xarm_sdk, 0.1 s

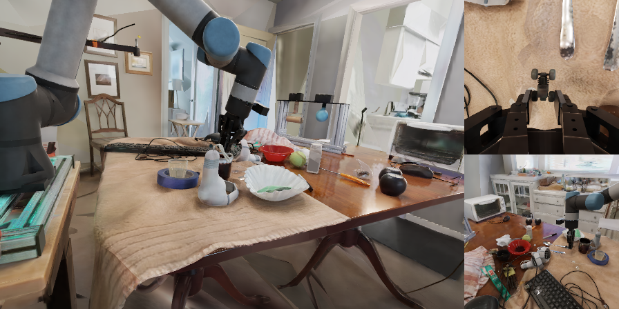R 520 -28 94, -18 24 -95, 10 -96 -26, 24. Camera 200 -677 237, 46 86 -23, 89 -46 8
arm.set_servo_cartesian([520.2, -28.3, 93.8, -164.5, 8.4, 8.3])
arm.set_gripper_position(241)

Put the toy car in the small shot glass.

arm.set_servo_cartesian([521.8, -31.8, 109.0, -164.7, 8.1, 8.3])
arm.set_gripper_position(3)
